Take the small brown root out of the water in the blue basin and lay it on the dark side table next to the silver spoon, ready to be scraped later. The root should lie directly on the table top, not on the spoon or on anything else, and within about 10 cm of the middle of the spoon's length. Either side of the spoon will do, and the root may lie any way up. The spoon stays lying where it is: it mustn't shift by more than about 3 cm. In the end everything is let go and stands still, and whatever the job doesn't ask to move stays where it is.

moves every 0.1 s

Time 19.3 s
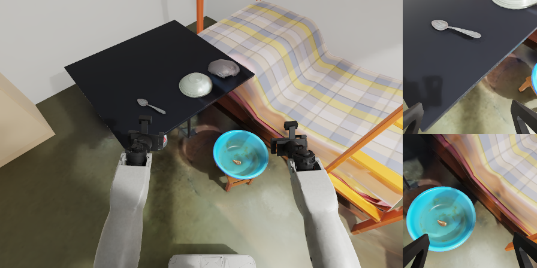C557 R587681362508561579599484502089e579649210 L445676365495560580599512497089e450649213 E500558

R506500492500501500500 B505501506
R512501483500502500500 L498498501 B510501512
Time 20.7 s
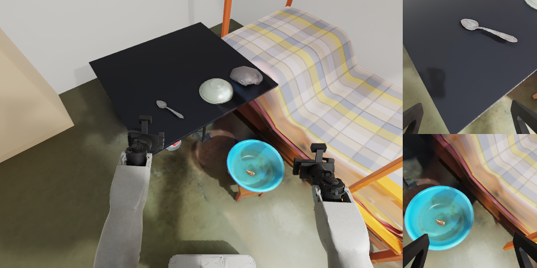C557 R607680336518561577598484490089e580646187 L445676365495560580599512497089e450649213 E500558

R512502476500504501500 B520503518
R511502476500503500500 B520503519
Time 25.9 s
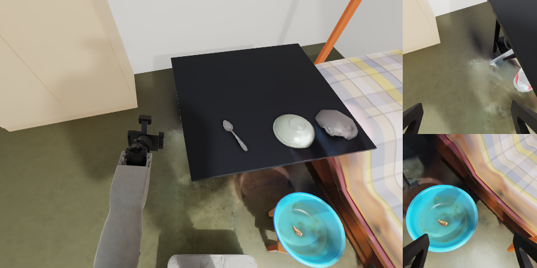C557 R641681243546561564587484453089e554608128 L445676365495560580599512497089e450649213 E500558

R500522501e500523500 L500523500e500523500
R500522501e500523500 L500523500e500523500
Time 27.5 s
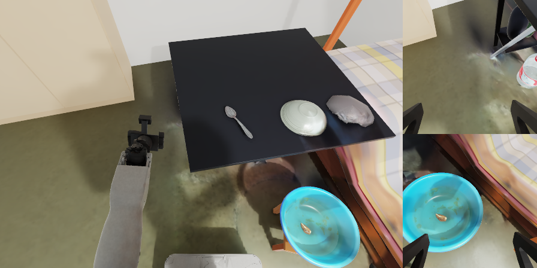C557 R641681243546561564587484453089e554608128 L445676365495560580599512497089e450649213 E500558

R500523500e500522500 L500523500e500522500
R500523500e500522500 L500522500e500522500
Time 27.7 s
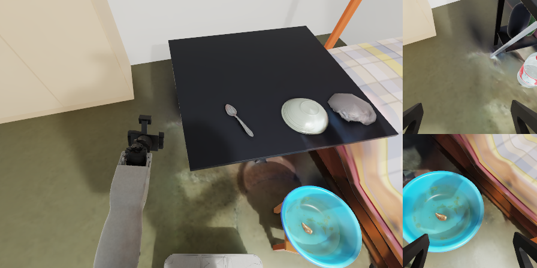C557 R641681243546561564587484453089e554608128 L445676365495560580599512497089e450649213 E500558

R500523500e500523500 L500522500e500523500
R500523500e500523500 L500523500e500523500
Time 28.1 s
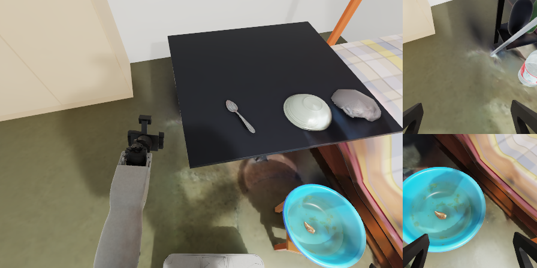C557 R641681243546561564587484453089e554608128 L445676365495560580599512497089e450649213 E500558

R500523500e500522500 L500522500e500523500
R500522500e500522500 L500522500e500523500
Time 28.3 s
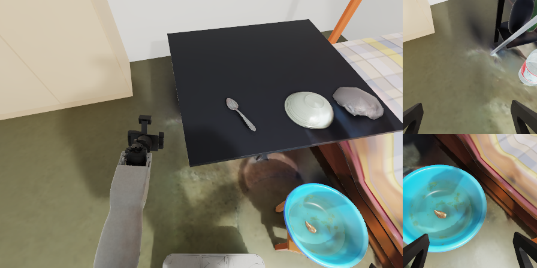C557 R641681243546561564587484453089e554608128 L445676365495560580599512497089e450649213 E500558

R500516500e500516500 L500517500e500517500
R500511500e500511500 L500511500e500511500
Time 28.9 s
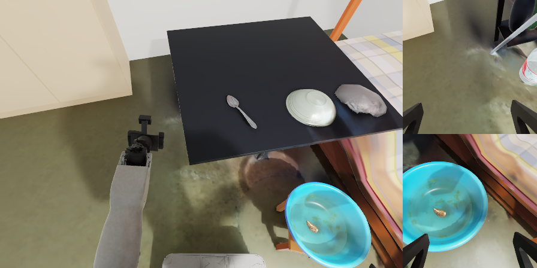C557 R641681242546561564587484453089e554608128 L445676365495560580599512497089e450649213 E500558

R500505499e500505500 L500505500e500505500
R500504500e500505500 L500504500e500505500
R500504500e500505499 L500504500e499506500
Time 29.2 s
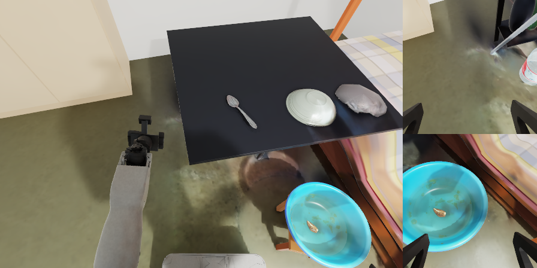C557 R641681242546561564587484453089e554608128 L445676365495560580599512497089e450649213 E500558

R500505500e500506499 L500505500e499507500
R500506500e500506499 L500505500e500507500
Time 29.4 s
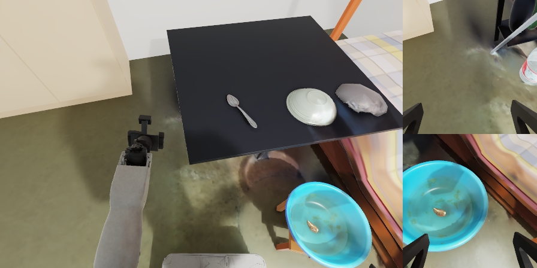C557 R641682242546561564587484453089e554608128 L445676365495560580599512497089e450649213 E500558

R500505500e500505500 L500504500e500506500
R500504500e500505499 L500504500e500506500
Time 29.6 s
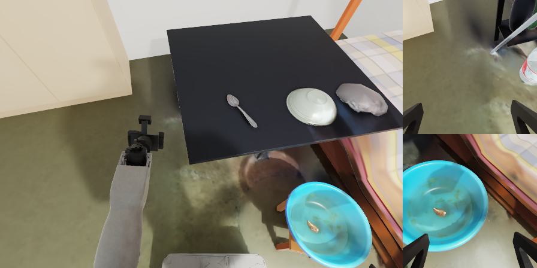C557 R641682242546561564587484453089e554608128 L445676365495560580599512497089e450649213 E500558

R500504500e500505499 L500504500e500507500
R500505500e500506499 L500505500e500506500
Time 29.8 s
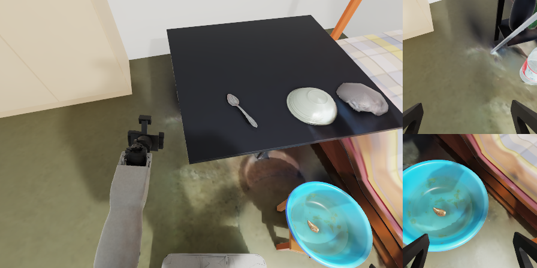C557 R641682242546561564587484453089e554608128 L445676365495560580599512497089e450649213 E500558

R500505500e500505500 L500505500e500505500
R500504500e500505499 L500504500e500505500
R500504500e500505499 L500504500e500506500
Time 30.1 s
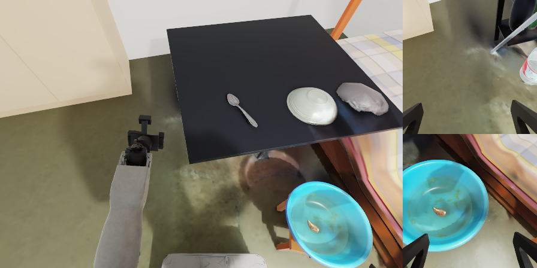C557 R641682242546561564587484453089e554608128 L445676365495560580599512497089e450649213 E500558

R500503499e500505499 L500503500e499506500
R500503499e500504499 L500503500e499505500
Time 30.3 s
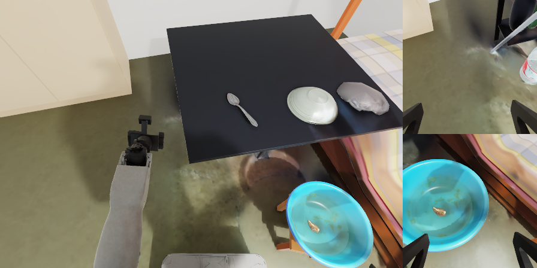C557 R641682242546561564587484453089e554608128 L445676365495560580599512497089e450649213 E500558

R500502500e500503500 L500502500e500503500
Re500502500 Le500502500
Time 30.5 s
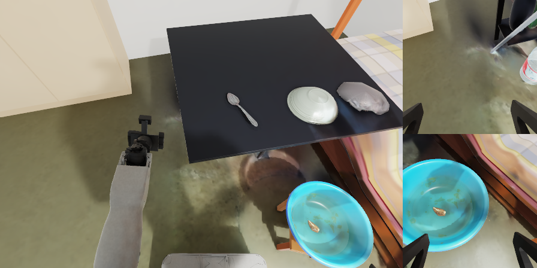C557 R641681242546561564587485453089e554608128 L445676365495560580599512497089e450649213 E500558

Re500502500 Le500502500
L500502500
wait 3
R500508509498498500482
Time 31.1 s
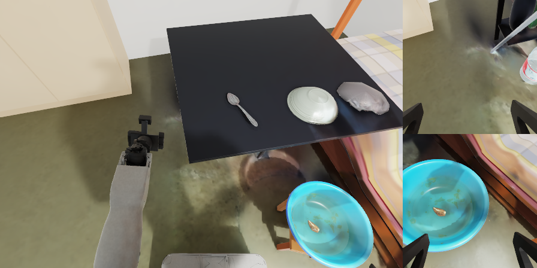C557 R641682242546562564587484453084e554608128 L445676365495560580599512497089e450649213 E500558

R500514517496496500482
R501525532491490500491
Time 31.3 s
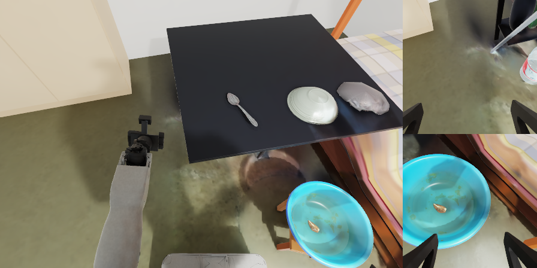C557 R641685244543565563588483457070e557610129 L445676365495560580599512497089e450649213 E500558

R502534546487485501500
R503542553482479501500
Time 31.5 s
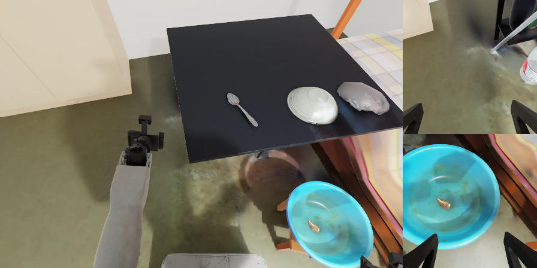C557 R640691252537571560592481466070e567614132 L445676365495560580599512497089e450649213 E500558

R505547556478475501500e583535541
R505554554473472501500e594531550
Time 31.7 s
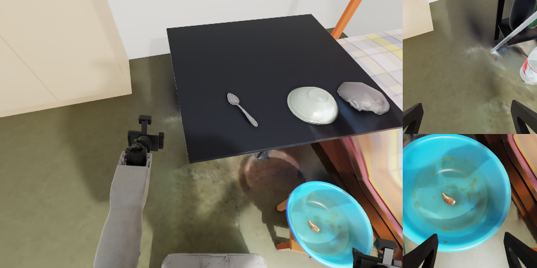C557 R640698258529577557596479480070e577619137 L445676365495560580599512497089e450649213 E500558

R506559555471469501500e605528561
R507564555468466501500e615521573
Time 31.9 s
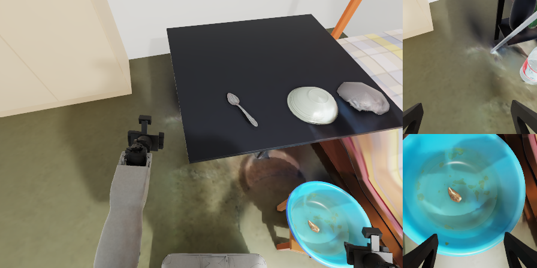C557 R639705264521583552598480493070e588622142 L445676365495560580599512497089e450649213 E500558

R510571553465463501500e623516589
R512581552461460500500e626512607
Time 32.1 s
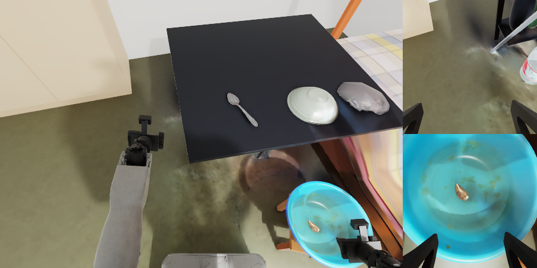C557 R637712269513588545598482507070e598624149 L445676365495560580599512497089e450649213 E500558

R516590551458458500500e624510626
R521598548457457499500e612510640
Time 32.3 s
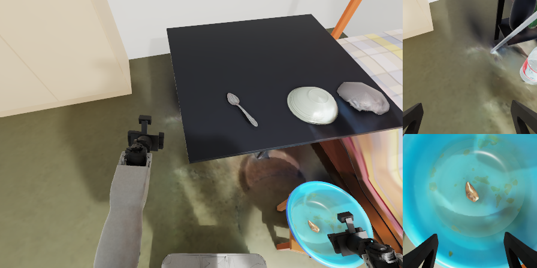C557 R633721274505593538597486521070e607626157 L445676365495560580599512497089e450649213 E500558

R529603544457457497500e596512652
R537606538461462495500e572515651
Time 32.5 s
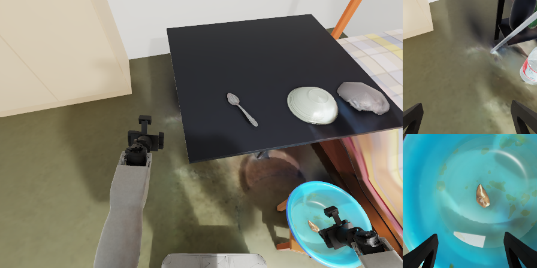C557 R630730279499596529594491534070e614629167 L445676365495560580599512497089e450649213 E500558

R543609532464466494500e549519650
R547606525469472493500e531520639
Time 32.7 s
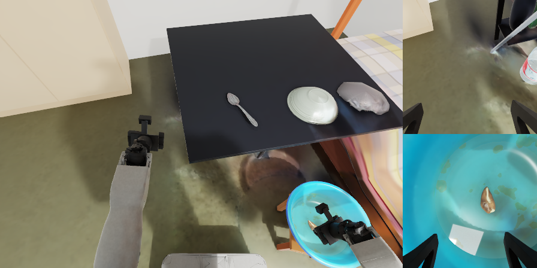C557 R630739281497598521590494542070e618631177 L445676365495560580599512497089e450649213 E500558

R548602521474476493500e516521631
R548590517478481493500e508518617
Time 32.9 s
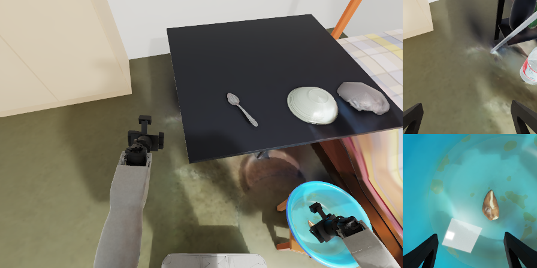C557 R630748283496599514587497548070e619633186 L445676365495560580599512497089e450649213 E500558

R545578514482484493500e501516604
R542560512485487494500e501512586
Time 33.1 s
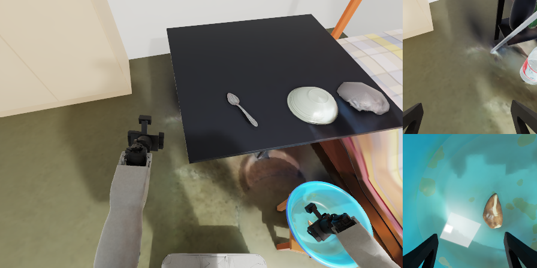C557 R631755283496599510585499552070e619635193 L445676365495560580599512497089e450649213 E500558

R539542512489491495500e501508568
R532527511492494496500e501504550
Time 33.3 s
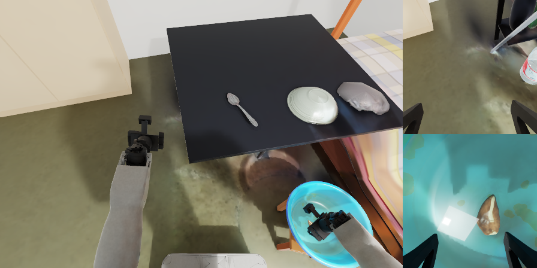C557 R636764284498600502582501557070e619636204 L445676365495560580599512497089e450649213 E500558

R523513510496496497500e501502532
R514502509
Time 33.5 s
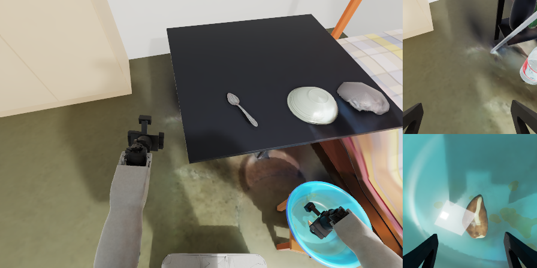C557 R640765287500600500581500559070e619637210 L445676365495560580599512497089e450649213 E500558

R505498507
R502502498
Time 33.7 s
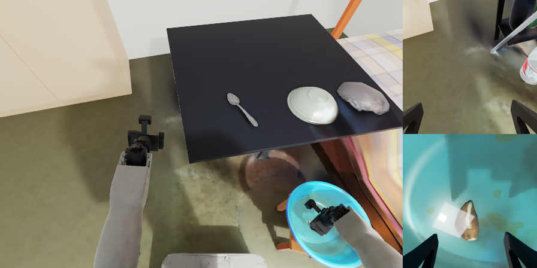C557 R640764289500600501581500559070e619637211 L445676365495560580599512497089e450649213 E500558

R502502497
R502502497
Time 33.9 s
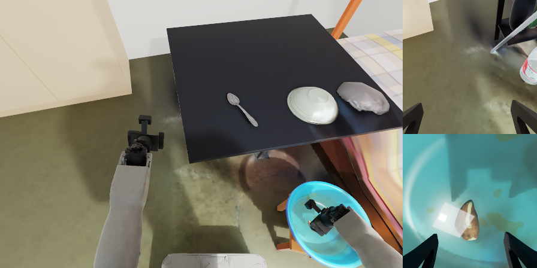C557 R640764289500600501581500559070e619637211 L445676365495560580599512497089e450649213 E500558

R501502498
R501502499
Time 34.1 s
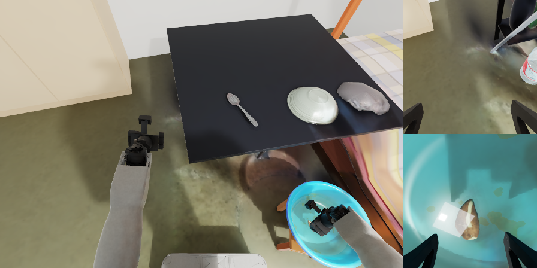C557 R641765288500600501581500559070e619637211 L445676365495560580599512497089e450649213 E500558

hold
hold
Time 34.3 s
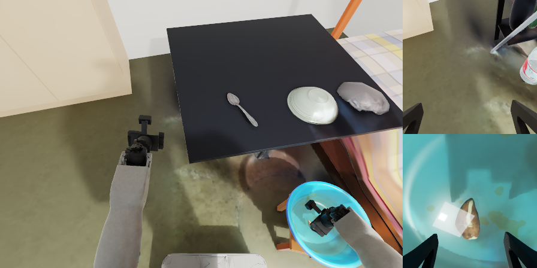C557 R641765288500600501581500559070e619637211 L445676365495560580599512497089e450649213 E500558

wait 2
R500504499
R500507498
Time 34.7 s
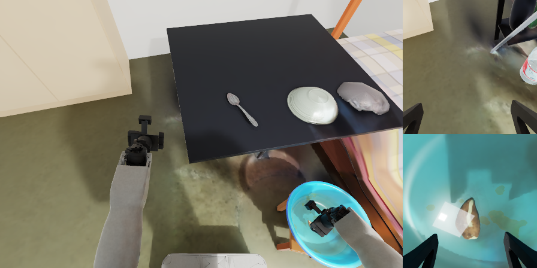C557 R641765287500600500580500559070e619637211 L445676365495560580599512497089e450649213 E500558

R500506498
R500506499
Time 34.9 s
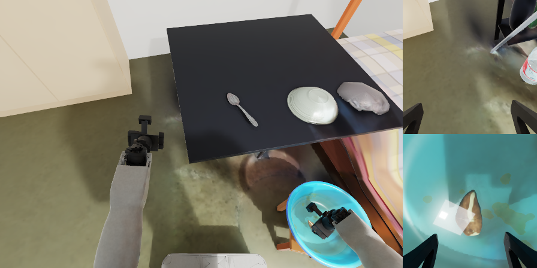C557 R642766285500600499580500559070e619637211 L445676365495560580599512497089e450649213 E500558

R499508501
R497507502
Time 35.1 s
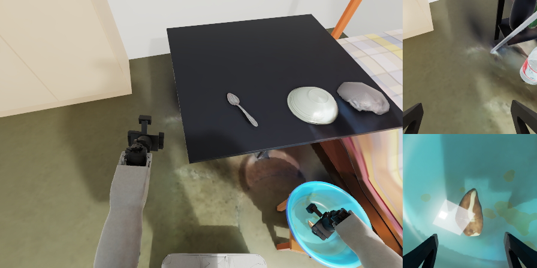C557 R643768284500600499580500559070e619637211 L445676365495560580599512497089e450649213 E500558

R497508502
R498508503
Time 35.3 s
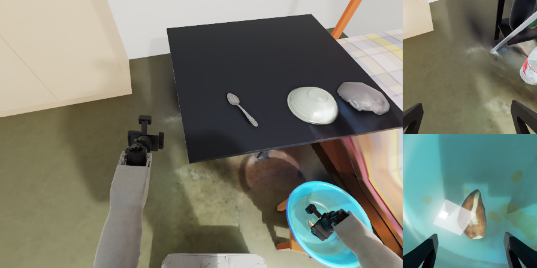C557 R642769284500600499580501560070e618637212 L445676365495560580599512497089e450649213 E500558

R498506504
R498506504
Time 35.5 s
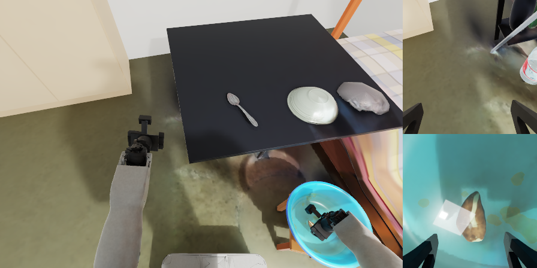C557 R642770284500600499580501559070e617638213 L445676365495560580599512497089e450649213 E500558

R498508503
R498506504
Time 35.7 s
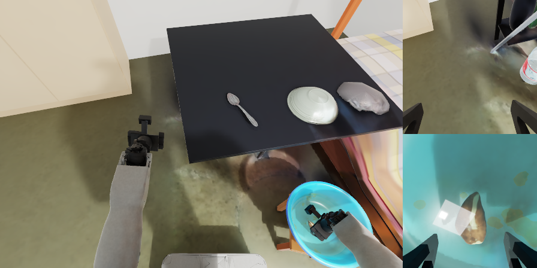C557 R642771284500600499580500559070e617638214 L445676365495560580599512497089e450649213 E500558

R497506504
R498507504
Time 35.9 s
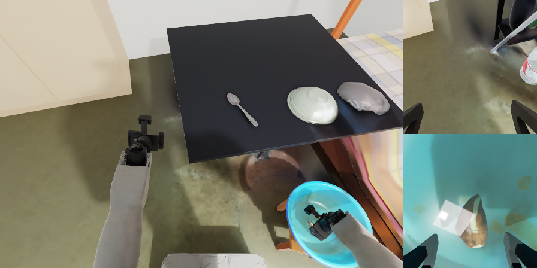C557 R642772284500600499580501560070e616638215 L445676365495560580599512497089e450649213 E500558

R498507503
R497507504
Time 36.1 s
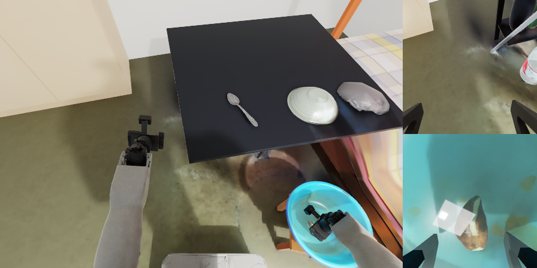C557 R642774284500600499580500559070e615639216 L445676365495560580599512497089e450649213 E500558

R498508504
R498507504
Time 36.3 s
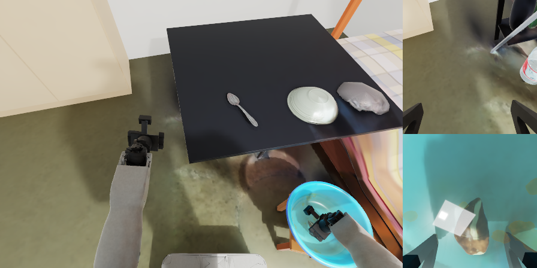C557 R642775284500600499580501559070e614639218 L445676365495560580599512497089e450649213 E500558

R497505505
R497504505
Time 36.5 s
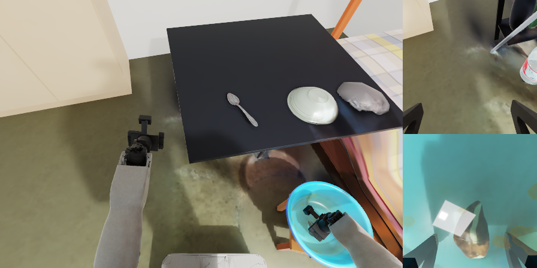C557 R642776284500600499580501559070e614639219 L445676365495560580599512497089e450649213 E500558

R498505503
R500500500
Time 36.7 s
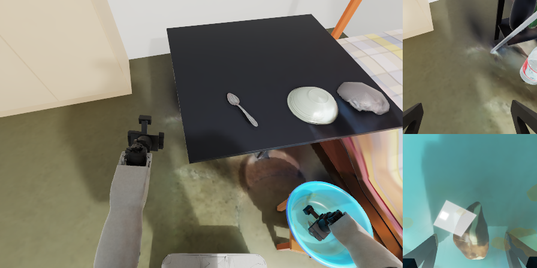C557 R642776284499600499581501559070e613639220 L445676365495560580599512497089e450649213 E500558

R500500500500500500500
hold
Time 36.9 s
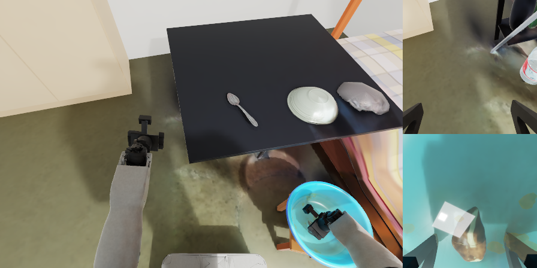C557 R642775285499600500580501560070e613639220 L445676365495560580599512497089e450649213 E500558

R499501502
R499501500500500500460
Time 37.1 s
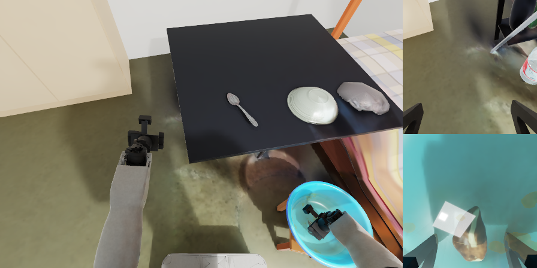C557 R642775285499600500580501560063e613639220 L445676365495560580599512497089e450649213 E500558

R499500501500500500460
R499500501500500500460
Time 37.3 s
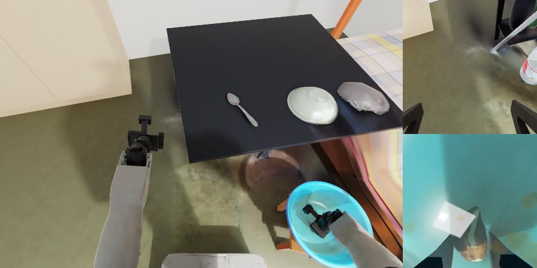C557 R642775285499600500580501560034e613639220 L445676365495560580599512497089e450649213 E500558

R499500501500501500465
R500501501500501500468
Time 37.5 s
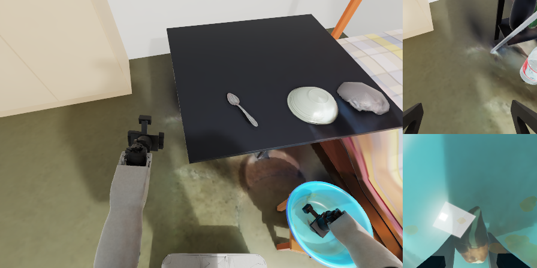C557 R641775286499600500580501560033e613639220 L445676365495560580599512497089e450649213 E500558

R501501499500500500468
R500501500500500500468
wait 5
R500495500
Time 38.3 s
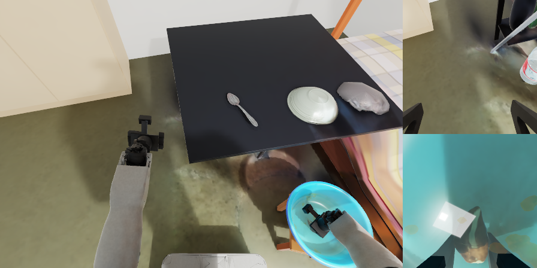C557 R641775286499600499580501560033e614639219 L445676365495560580599512497089e450649213 E500558

R500489500
R501477499
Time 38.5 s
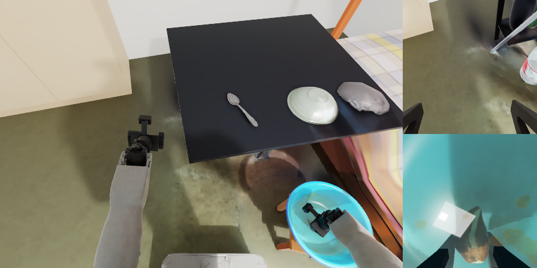C557 R640772286499600499580501560033e616638216 L445676365495560580599512497089e450649213 E500558

R503468498
R502456499500499500490
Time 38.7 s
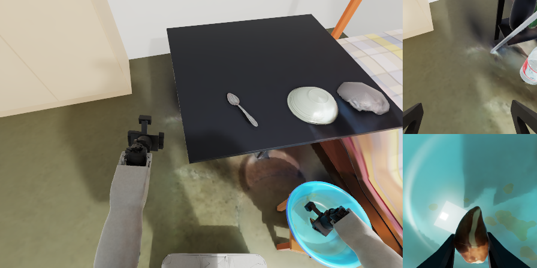C557 R641764286499600499580501559033e620636209 L445676365495560580599512497089e450649213 E500558

R502448500501497499490
R499440502502495500490
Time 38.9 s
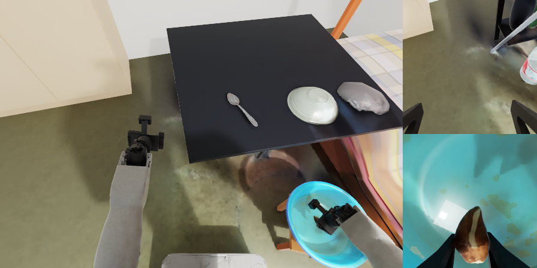C557 R640753287499600500579500561033e627632202 L445676365495560580599512497089e450649213 E500558

R498435502502494500490
R496433504502493500490
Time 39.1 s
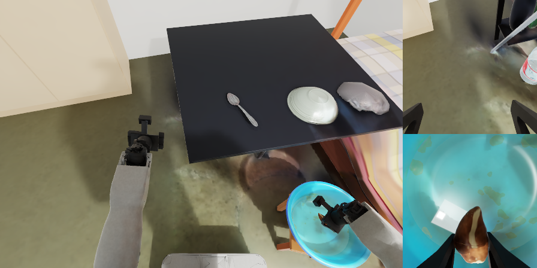C557 R639739288499600502577500564033e634626196 L445676365495560580599512497089e450649213 E500558

R495433506503492499490
R492433508503491499490
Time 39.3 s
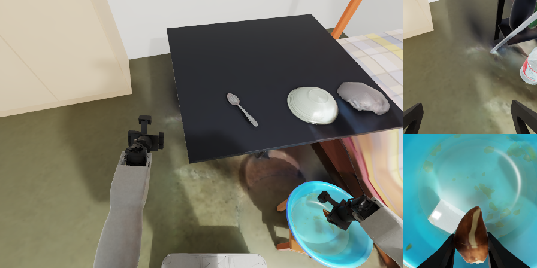C557 R638725290499600504573497568033e640619192 L445676365495560580599512497089e450649213 E500558

R491433508503491500490
R490434510503491500490
